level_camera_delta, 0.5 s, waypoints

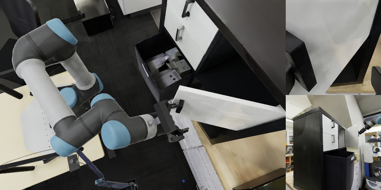R 135 659 145, 76 58 30, 36 0 -93, 85. Camera 1231, -1 94 33, 100 1 0

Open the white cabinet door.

R499500470500491500501
